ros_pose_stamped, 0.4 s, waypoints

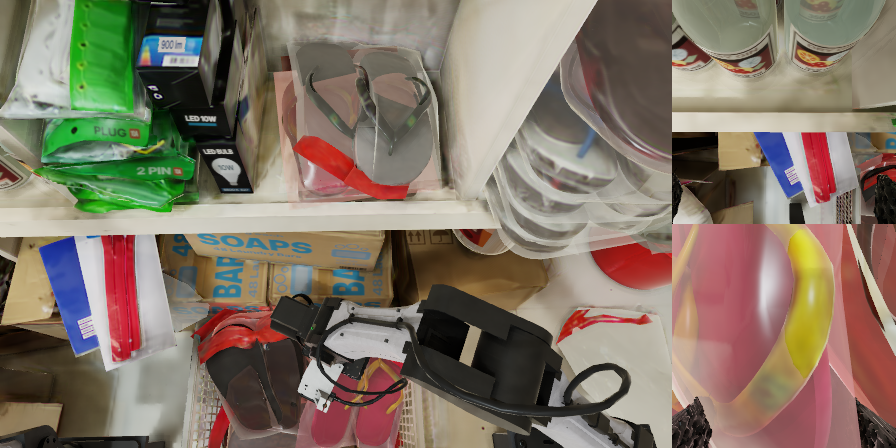R 168 -20 198, -1 -5 -100, 44 90 -5, 66. L 277 416 639, 47 -1 -88, -1 -100 1, 94. Camera 58 -2 1060, 40 -2 -92, -2 -100 1
right_pose: {position: {x: 0.1676, y: -0.0203, z: 0.1982}, orientation: {x: -0.226, y: -0.974, z: 0.026, w: 0.000}}
right_gripper: {position: 0.0665}
left_pose: {position: {x: 0.2769, y: 0.4165, z: 0.6393}, orientation: {x: 0.970, y: -0.004, z: 0.243, w: 0.004}}
left_gripper: {position: 0.0940}

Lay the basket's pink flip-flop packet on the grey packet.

right_pose: {position: {x: 0.1623, y: -0.0249, z: 0.1802}, orientation: {x: -0.221, y: -0.975, z: 0.029, w: 0.005}}
right_gripper: {position: 0.0666}
left_pose: {position: {x: 0.2768, y: 0.4165, z: 0.6394}, orientation: {x: 0.970, y: -0.004, z: 0.243, w: 0.005}}
